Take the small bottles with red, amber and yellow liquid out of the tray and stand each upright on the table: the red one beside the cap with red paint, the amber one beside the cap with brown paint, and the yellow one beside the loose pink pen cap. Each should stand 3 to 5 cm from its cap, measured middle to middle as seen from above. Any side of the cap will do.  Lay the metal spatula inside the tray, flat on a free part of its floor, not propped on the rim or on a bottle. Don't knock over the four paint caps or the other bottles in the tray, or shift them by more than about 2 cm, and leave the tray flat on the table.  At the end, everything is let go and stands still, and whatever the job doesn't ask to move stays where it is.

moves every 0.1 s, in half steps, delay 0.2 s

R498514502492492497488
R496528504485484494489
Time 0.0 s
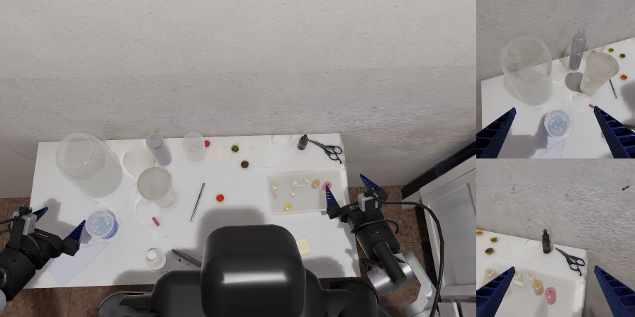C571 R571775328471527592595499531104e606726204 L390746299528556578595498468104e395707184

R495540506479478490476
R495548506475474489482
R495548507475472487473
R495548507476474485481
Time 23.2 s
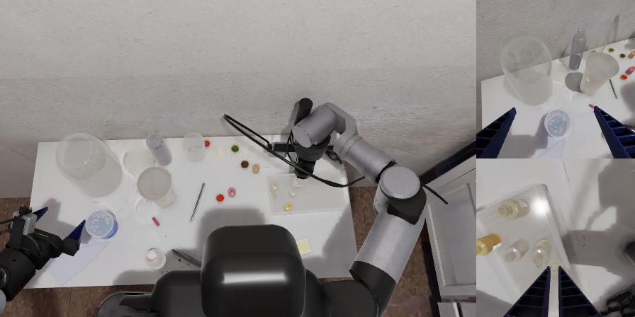C571 R546805340491599485523516596012e583714300 L389746299528556578595498468104e395707184

R502500498502500504489
R504498496505500509490
R509496495510500517490
R511496493515500526490
R515498490519500530490
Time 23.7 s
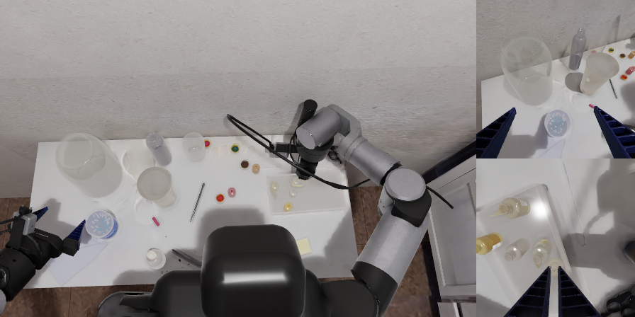C571 R547805340487598488522515596011e587713298 L389746299528556578595498468104e395707184

R514498487519500530490
R514500487519500530490
R513502489517500530490
R515504490513502524490
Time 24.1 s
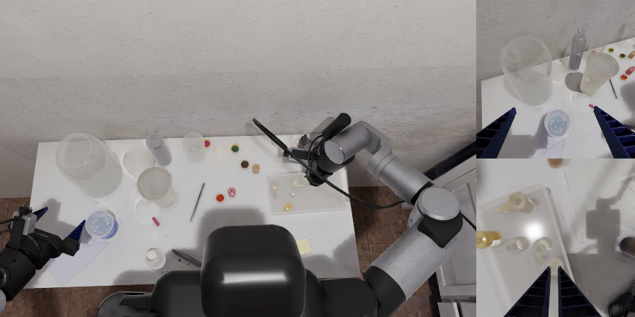C571 R549804339466594501520506598011e601712287 L389746299528556578595498468104e395707184

R511504493512502517490
R507504495507500509490e515516474
R504504496e506518487
R502504496498500500516
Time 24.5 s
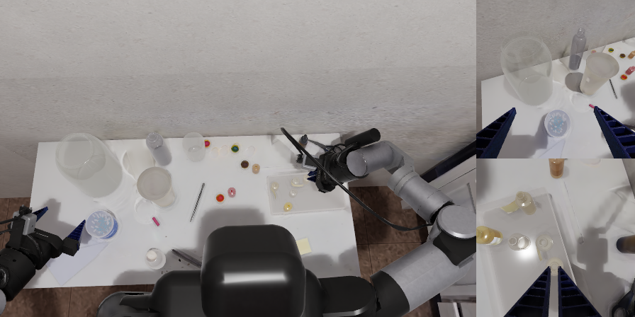C571 R551805337452587510519499598011e608713277 L389746299528556578595498468104e395707184

R502504496498500500516
R500492498500500500513
R500476500
R500454502
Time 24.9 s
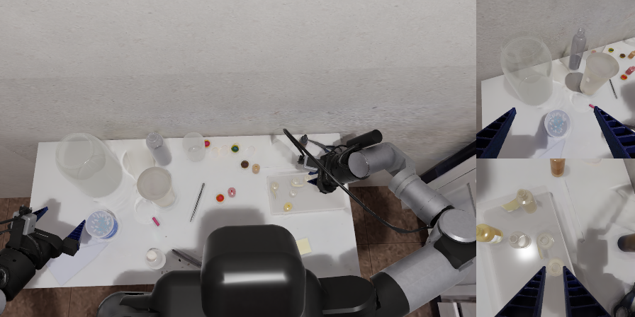C571 R551805337451587510519500598025e609714276 L389746299528556578595498468104e395707184

R500438504
R500458504e505492493
R500484504e502506496
hold
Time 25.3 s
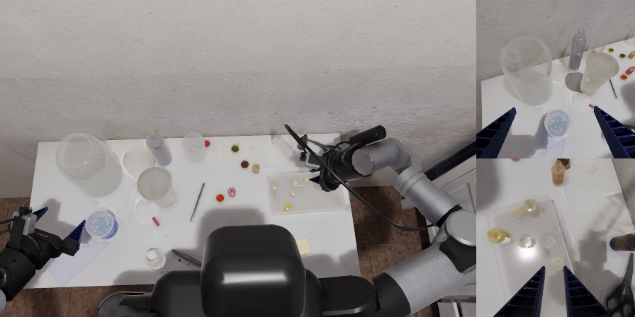C571 R552797337451587510519499598026e610710275 L389746299528556578595498468104e395707184

hold
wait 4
R486504478500502504500
R473506459501504508500
R464508442501502510500
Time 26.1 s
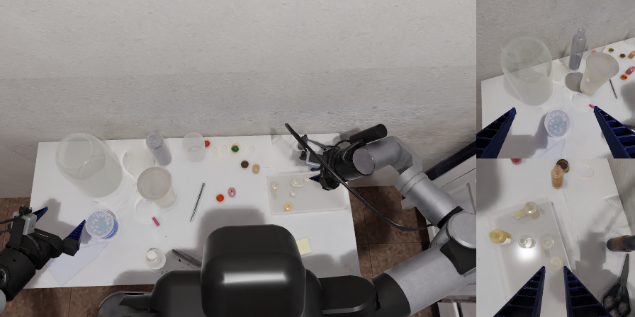C571 R551796336451586510520499598026e611711273 L389746299528556578595498468104e395707184

R463508437503500512500
R470506446501500510500
R475506453501502508500
R476504463501502508500
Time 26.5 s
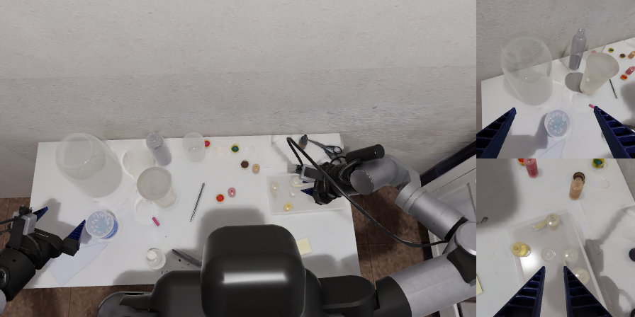C571 R544797326444582513522500598026e614709268 L389746299528556578595498468104e395707184

R480506463499500506500e508506479
R485502472502500504500e506508483
R488500483
R491500487500500504500
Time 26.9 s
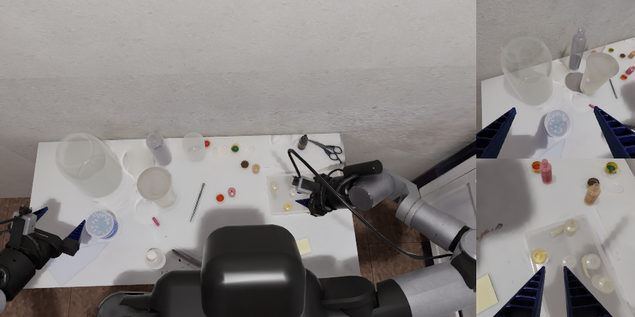C571 R540798319441579514523500597026e616709264 L389746299528556578595498468104e395707184

R491500489
R493500487
R493500487502500502500
R493502487
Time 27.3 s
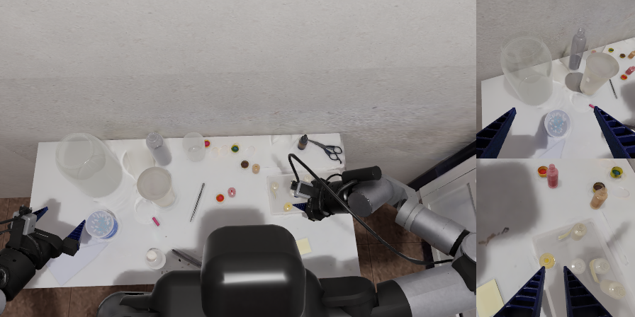C571 R538798317439578514523500597026e616709262 L389746299528556578595498468104e395707184

R494502485500500502500
R493502489
R499502494
hold
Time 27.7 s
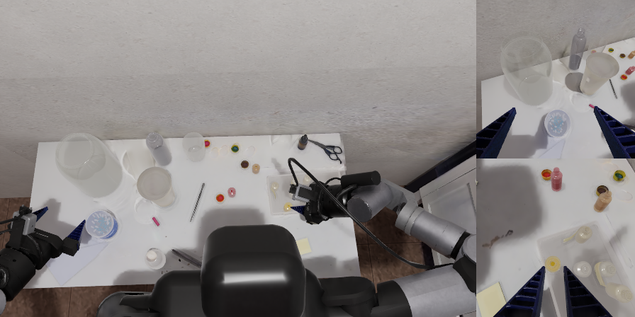C571 R536798315438577515523500597026e617709261 L389746299528556578595498468104e395707184

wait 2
R494514499
R488528501
R490532501500500502496
R498528502
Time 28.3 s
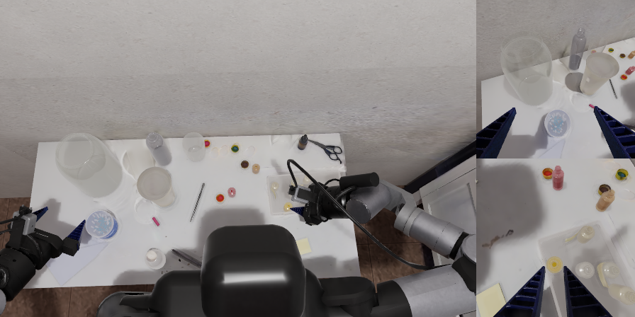C571 R535800314438577515523500597026e617710261 L389746299528556578595498468104e395707184

R502518500500502500475
R500508500500500500477
R500490500500500500489
R500478498500500500489
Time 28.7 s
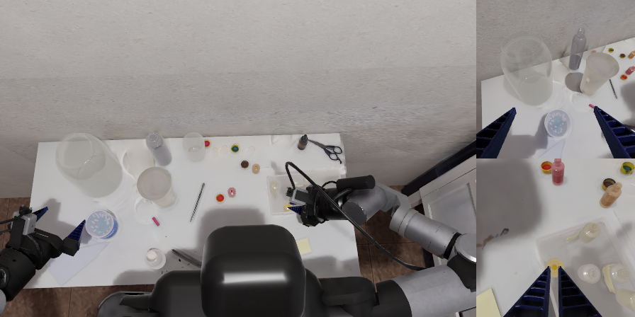C571 R535804315437576515523500597012e616714262 L389746299528556578595498468104e395707184

R500444502500500500489
R500418502
R499444506
R498482504
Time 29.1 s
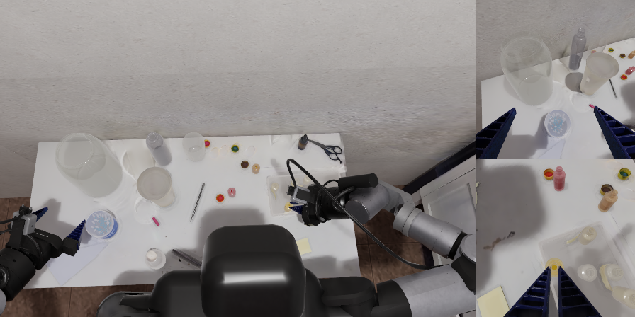C571 R535797314437577515524501597011e617710261 L389746299528556578595498468104e395707184

hold
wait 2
R468500494
R441500491
R445498488
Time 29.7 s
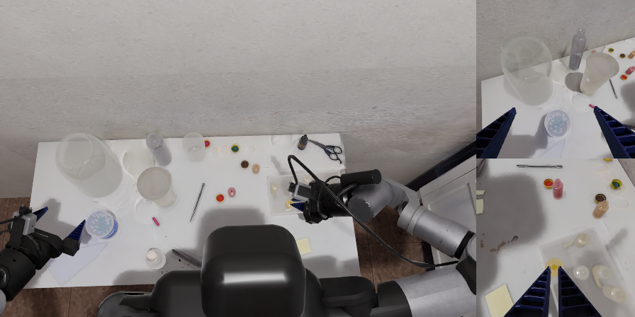C571 R534793315438577515524500597011e617706261 L389746299528556578595498468104e395707184

R447498490
R437500491
R423498485
R449500490
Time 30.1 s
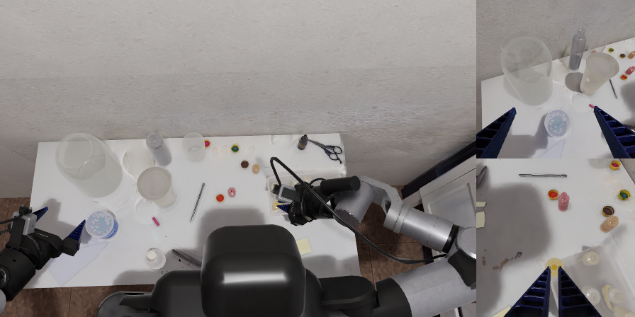C571 R523793313438577516524500597011e614712266 L389746299528556578595498468104e395707184

R449500490
R439502491
R425500485
R449500490
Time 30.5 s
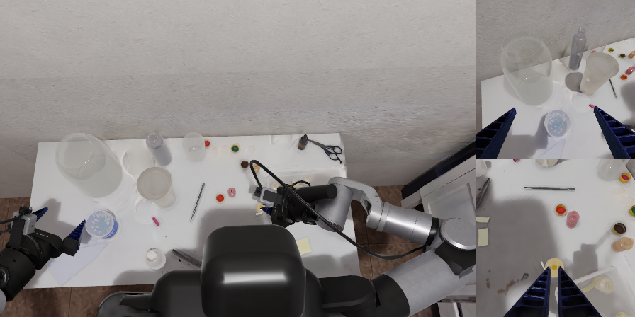C571 R511793311438577516524500597011e610720272 L389746299528556578595498468104e395707184

R449500490e465544522
R439502491e453552527
R425498489
R450500494
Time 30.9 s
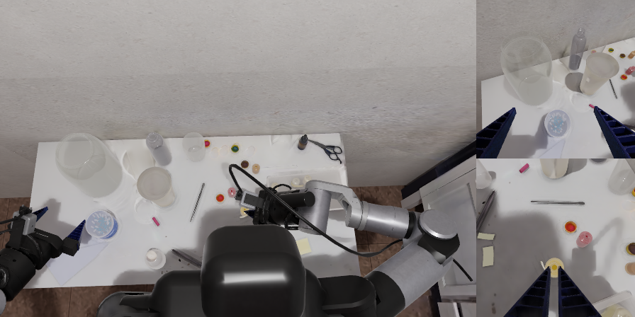C571 R499794309438577515523500597011e602729279 L389746299528556578595498468104e395707184

R451502492
R440504493
R427500490
R454502495
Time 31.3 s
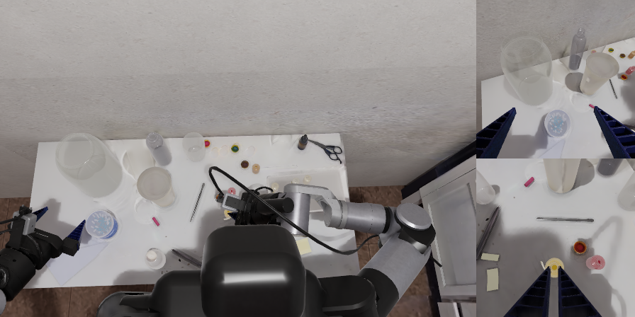C571 R486794308437577515524500597011e592737284 L389746299528556578595498468104e395707184

R452502495
R440504493
R429502490
R432506492
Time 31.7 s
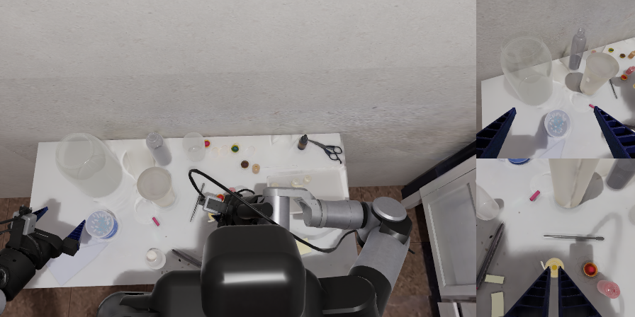C571 R474794306437576515524500597011e581742289 L389746299528556578595498468104e395707184

R430506492
R446506494
R446508494
R438512495e434518498
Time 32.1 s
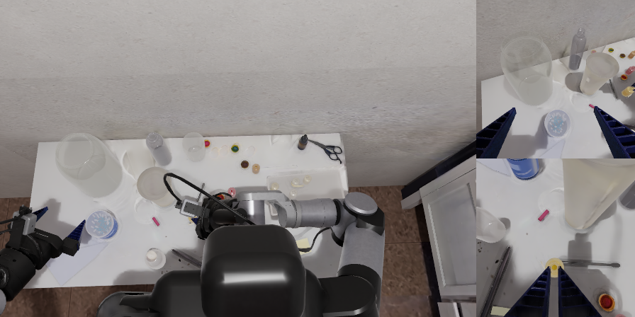C571 R460794304437576515523500597011e566746292 L389746299528556578595498468104e395707184

R457510493e454512497
R466514496
R456520497
R452524495
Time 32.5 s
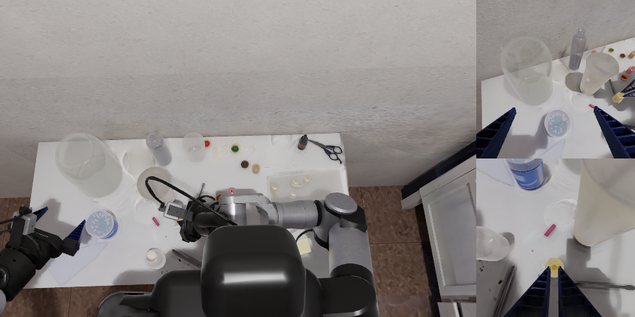C571 R450796303437576515523500597011e556748292 L389746299528556578595498468104e395707184

R464530498
R478530499
R486530498e488496503
R496526500e495492507
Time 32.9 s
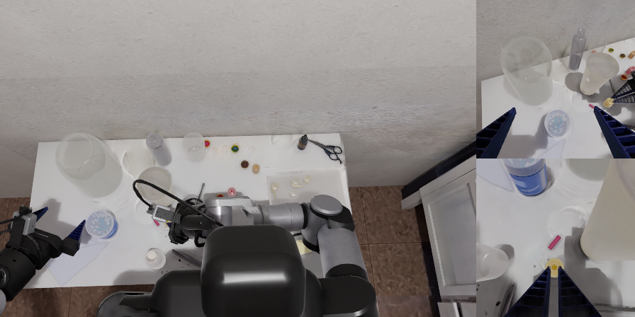C571 R442800302437576515523500597011e548749291 L389746299528556578595498468104e395707184

R500518500
R502512502500500498523
R502506502500500498523
R500492500500500500518
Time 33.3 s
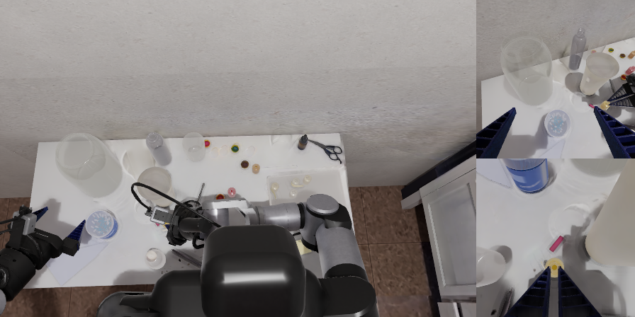C571 R440805302437576515523500597013e547749292 L389746299528556578595498468104e395707184

R500478500
R500460502e499470524
R502450504e499462528
R502468502
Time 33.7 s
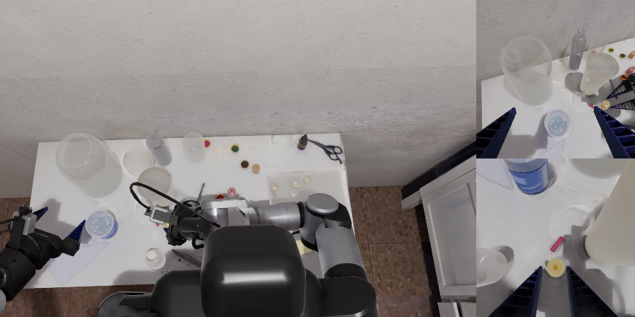C571 R440802301437577515523501597033e547748292 L389746299528556578595498468104e395707184

R500490502
hold
hold
R513500506 L502506500
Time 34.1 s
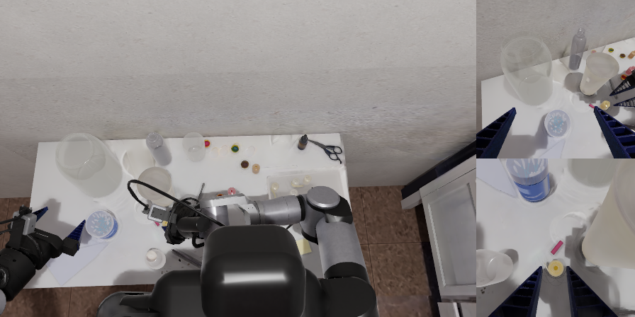C571 R440797301437576515523500597033e547744296 L389746299528556578595498468104e395707184

R525500509500502498500 L502512500
R529498509500504500500 L504516500
R527498507 L506516501
R529500507500504500500 L506516501e502526502
R527498507 L506516501e502530502
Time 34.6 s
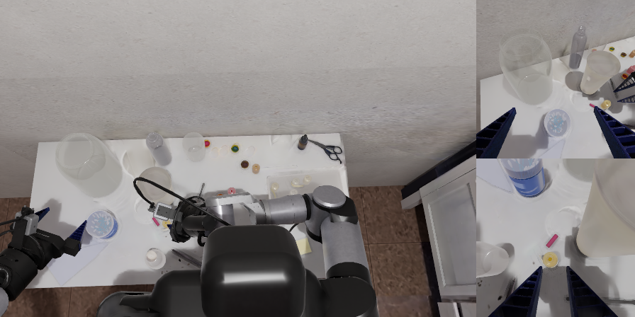C571 R445797303438577516525500597033e551743296 L390749299528556578595498468104e395708184

R518498504e517490506 L506508503
R519498506500502500500 L506512501500502500489
R525498507 L506518501500502500489
R529500507500504498500 L506522501500502500493
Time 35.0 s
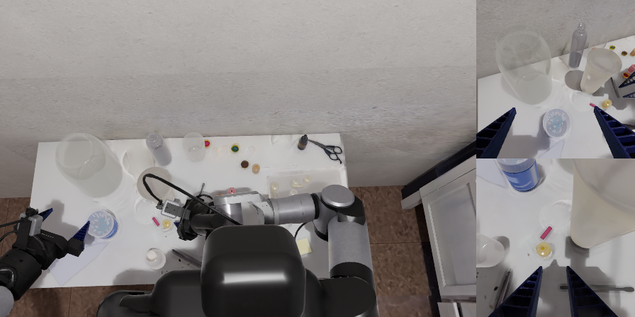C571 R450796305438577517526500596033e556743296 L390751299528556578595498468102e396711184

R527498507 L506520501e504528502
R527498507500504500500 L506520501e504530502
R529500507 L508520501
R527498507500504500500 L508522501
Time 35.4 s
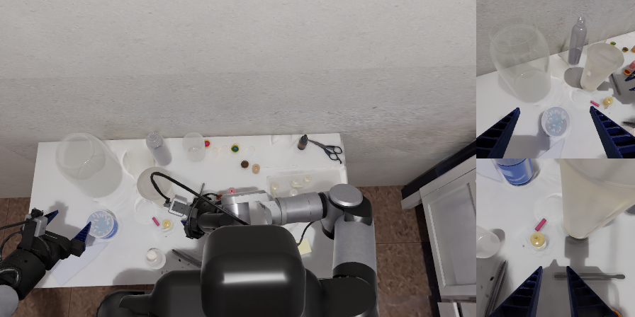C571 R455796306439577519528499596033e560742296 L391756299528557578594498467093e396714184

R527498507 L508520501
R527498507500504500500 L510522501500502500491
R529498509 L510522503500504500491e501526506
R529498509 L510524503500502500495e503530506
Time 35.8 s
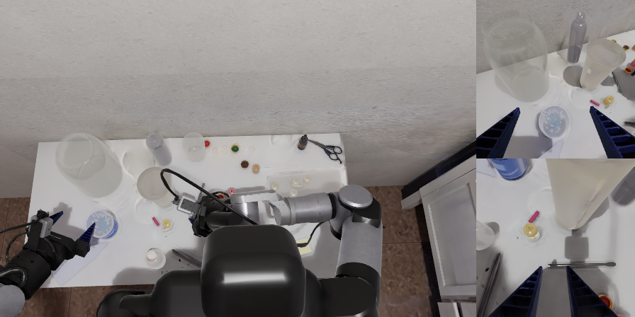C571 R461796308440577520531499595033e566741296 L392760299528556577594498467092e397717184

R529498507498504500500 L510522503
R527498507 L512522503498502500500
R527498507 L512522503
R529498509500504500500e528504487 L510524503e504522504
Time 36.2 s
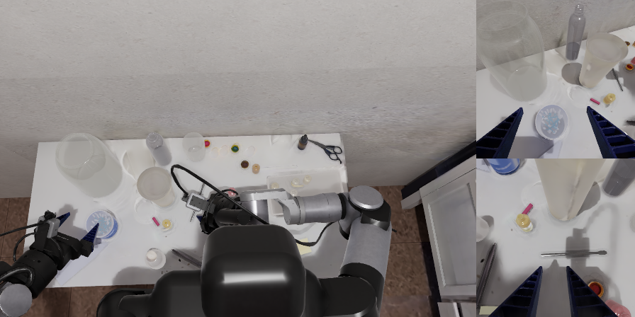C571 R467796309441578521533500595033e571740295 L394765299529557577594498465085e398721185

R527498507e526504487 L510524503e508526503
R527498507 L512522503498502500490
R529498507500504500500 L514522502498502500490
R529498509 L516522504498502500493
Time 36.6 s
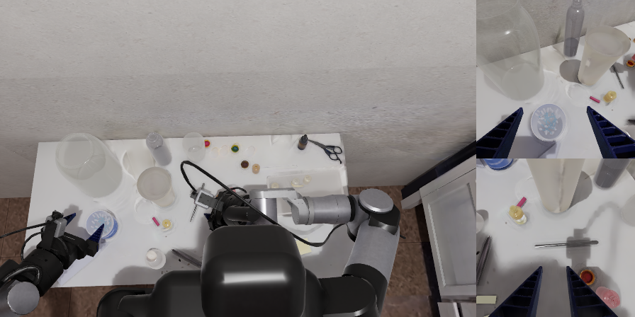C571 R473796311441578522534500594033e576740293 L396770300530558576593498465083e398724185

R527498507 L516522504
R527498509500504500500 L516522504498504502500
R527498507 L516522502
R529498507500504500500 L516520502e506520505
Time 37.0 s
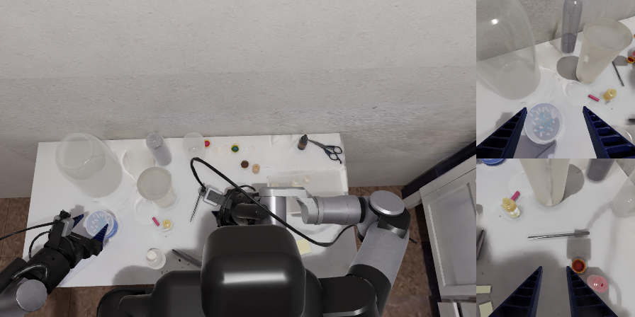C571 R479795312442578523536500593033e582738291 L399774300531559575593498464075e398726186

R529498509 L516520502498502500500e506522505
R527498507500504500500 L518518504498504500489
R527498509 L520518504498504502489
R527498507 L520518504496504502494
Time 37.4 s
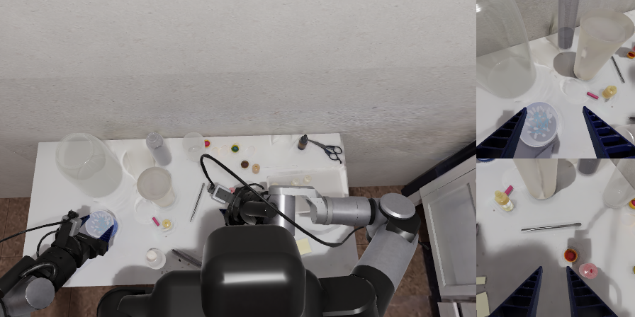C571 R484795314443578525539499592033e587736289 L401779300531560573593498462073e398728187

R529498509500504500500 L522516503496504502500
R529498507 L522516504496504502500
R529498507500504500500 L522518503496504502500
R529498509 L522518504498506502500
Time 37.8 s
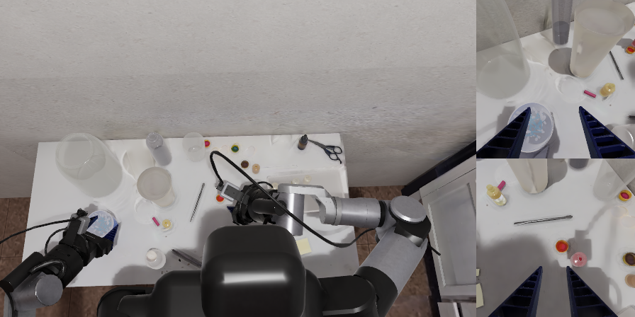C571 R490795316443578526541499591033e591734287 L405783301532563571592498460065e397729188

R527498507500502500500 L522516503498504502500
R527498507500504500500 L522514503496504502488
R527498507 L526512503494506501488
R529498507500504500500 L526512503494506503493
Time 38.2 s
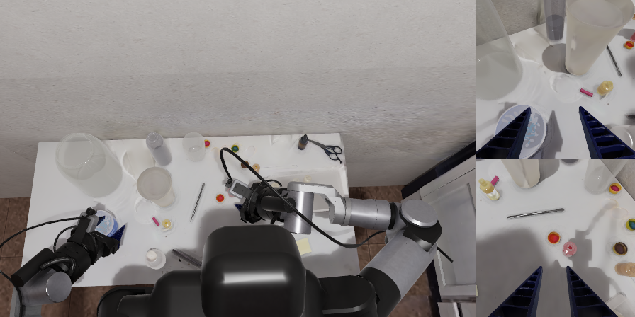C571 R496795317444578527543499590033e596731284 L408786301533565568591498458063e396730190

R529498509 L526512501496506504500
R527498507498504500500 L526512501496506504500
R529498509 L526512501494506503500
R529498509e518494480 L526512503494506503500
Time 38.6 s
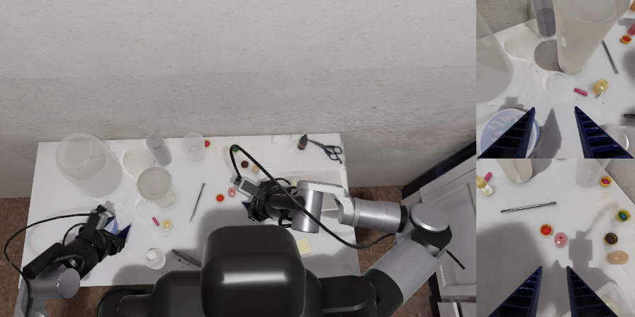C571 R502794319445579528545499589033e600728282 L413789301533569564589498455054e394730192

R531500512500504500500e518494480 L526512503496506504500
R531500512 L526510501496506504488
R529498509500504500500 L526506499494506503488
R529498509 L526506501494506503493
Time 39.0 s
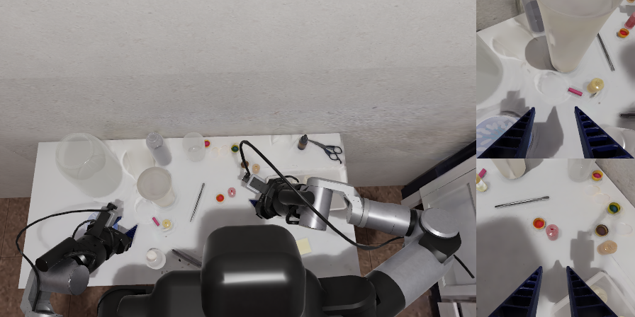C571 R507794321445579529546500589033e604726278 L417792302534572560588499452051e391731196

R529498509500504500500 L526506501494506503500
R531500510 L526506501494506503500
R529500509500504500500 L526504501494506503500
R531500510 L526506501493506505500
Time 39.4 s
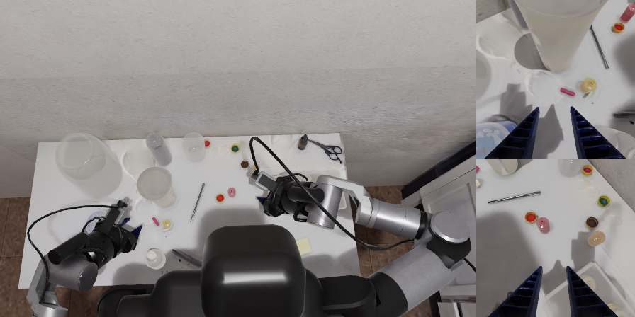C571 R513793322446579530548500588033e607722276 L422794301534576555586498450042e389732200

R529498509500504498500 L526506501493506505500
R531498512 L528504501494506503488
R529498509500504500500 L526502501496504504488
R531500512 L524502501495504506493
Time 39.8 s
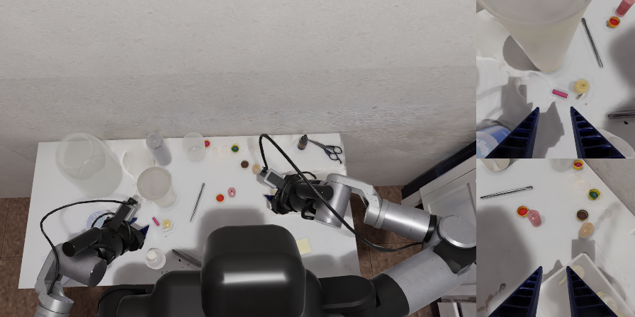C571 R519793324447579531550500587033e610719273 L427795301533580550585498447040e386734205

R531500510500504500500 L526502499493506505500
R531498512 L526502501493506505500
R531498510500504500500 L524502501493506505500
R531498510 L524502501494506503500
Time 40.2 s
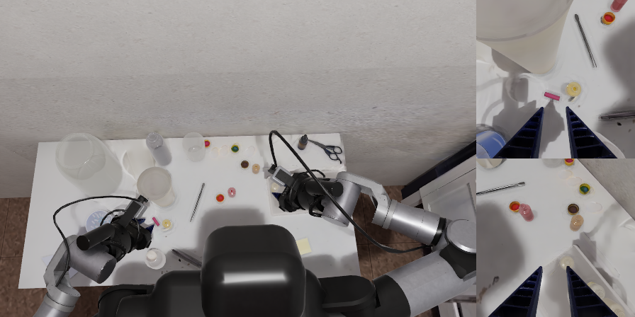C571 R524793326448579532552500585033e612715270 L431796301531584545584499445031e385736211

R531500510500504498500 L524500501494504503500
R531500512 L524500501493504505500
R529498509500504500500 L526500501495504506500
R531498512 L526500501495504506500
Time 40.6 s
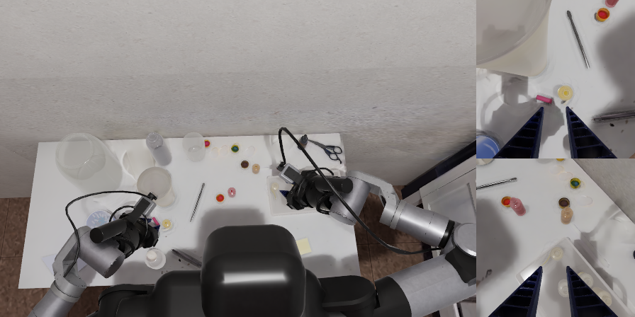C571 R530793327449579533554500584033e614712268 L436797301530587540582498443031e383738219

R531498510500504500500 L526500501493504505500
R531498512 L526500503493504505500
R531500510500504498500 L526500503495504506500
R531500512 L526500501495502506500
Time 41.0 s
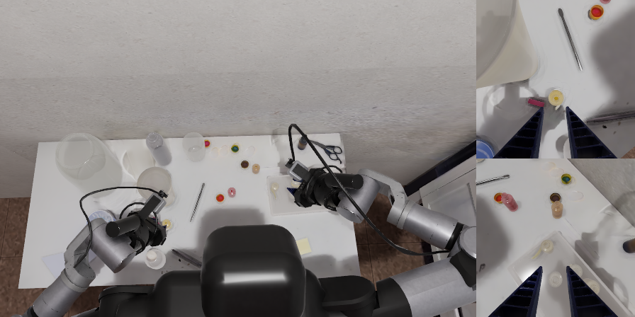C571 R536792329449579534555500583033e615708265 L440797301527590535581498442031e383741228

R529498509500504500500 L528500501493502505500
R531498512 L528500503494502503500
R531498510500504500500 L525502507496498504500
R533498512 L523504507495496506500
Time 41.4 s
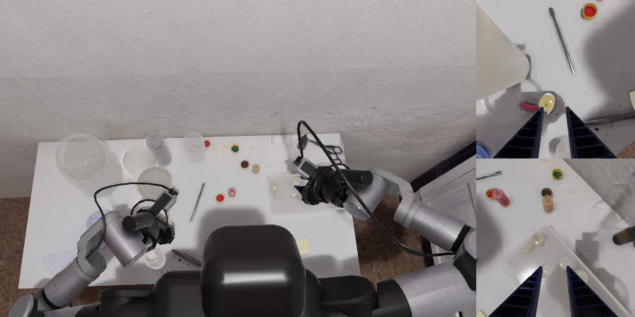C571 R542792331450579535557500582033e616706264 L445797301524592530581499441031e385745238

R531498510500504498500 L526504505496498504500e508498553
R533498512 L526502505496498504500e504490555
R529498509500504500500e504498486 L522504504495498506500
R533498512e504500486 L526504505495498506500
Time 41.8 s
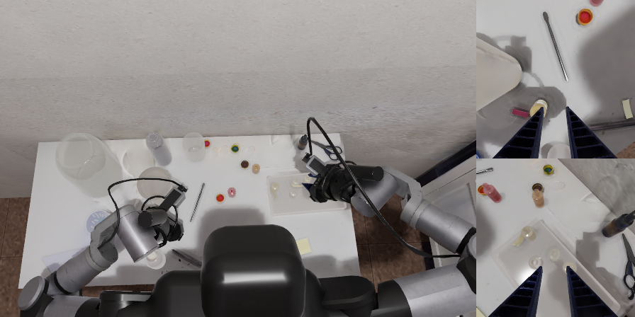C571 R547792332451580536559500581033e617703262 L450798302520594528582499443031e388747248

R531500510500504500500 L526502505494498503500e512492554
R533500512 L519504508498494502500e499480542
R531498510500504500500 L509506511502492502500
R533498512 L509508509502492500500
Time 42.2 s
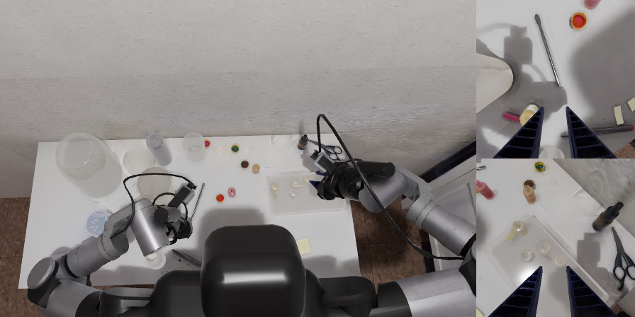C571 R553791334452580537560500580033e617703260 L455799303517595525584499445031e391747257

R531498510500504498500 L511506509502492498500e500490516
R531498510500506498500 L509506509502492498500e496484520
R531498510 L507506511502494500500
R533498512 L509508509500492500500
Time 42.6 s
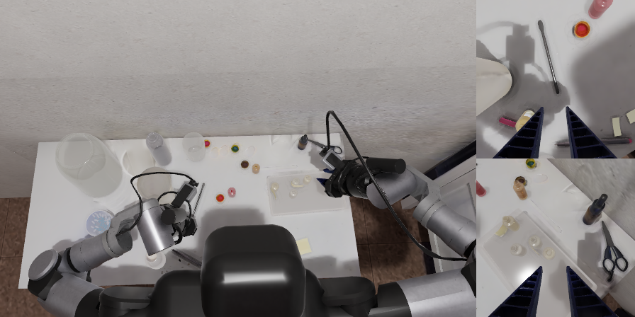C571 R559791336453580538562500578033e618701259 L458800305516595527587499450031e391746260

R533498510500504500500 L511506509500492500500
R531498510 L507506509504492500500e498488516
R531498510500504500500 L505506509504492498500e492482513
R531498510 L501506508504494498500
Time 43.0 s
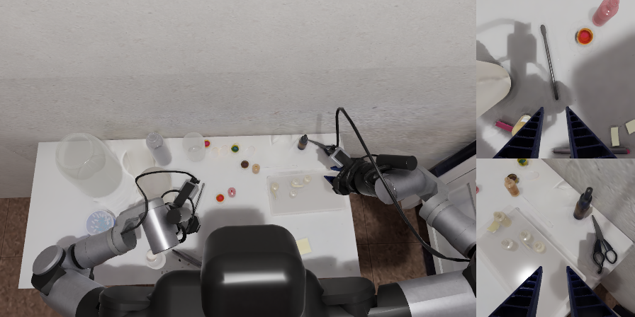C571 R565791337453580539564500577033e618700258 L459801307515595529590500456031e393746263

R529500509500504498500 L503506508504492498500
R527498509 L501508506504492498500
R523498507500504500500 L504508504502494498500e498494504
R523498507 L504506502502494498500e497490508
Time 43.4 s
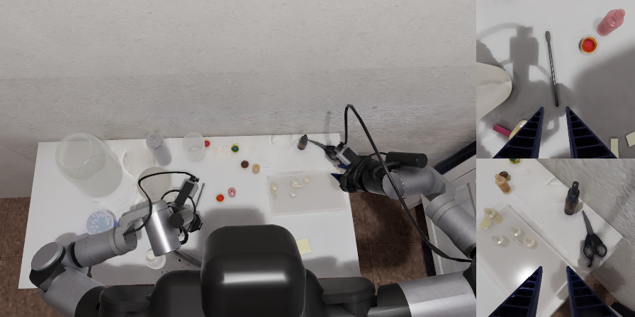C571 R570790339454580540565500576033e618700257 L460802309514593533592500460031e392745264

R519500506 L499504506
R517498506 L500504504502496500500
R512500503 L499502506
R512500503500502500500 L502504502502498500495
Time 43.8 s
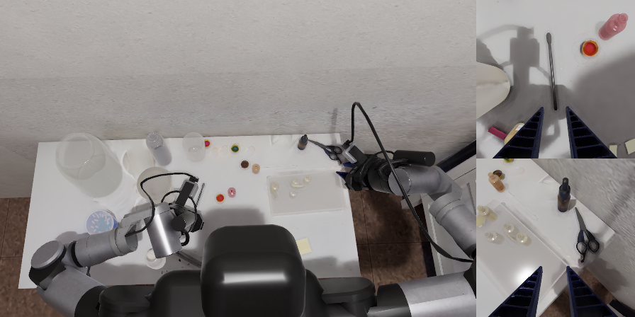C571 R574790340455580540566500575033e618700257 L460803309514593535593500464031e392744264

R512500503 L500504502502496500495
R512500503 L502504500e495492506
R512500503500502500500 L502502500500498498500e495488507
R510500503 L500502504
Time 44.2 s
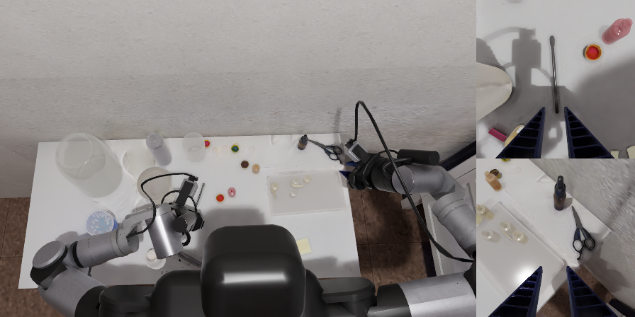C571 R576790341455580541567500574033e618700257 L461804310513592537594500466027e392745264

R508500503 L498502502502498500500
R508500503 L498504502
R508500501 L500504500500498500500
R508500501500502500500 L502502500500498498500
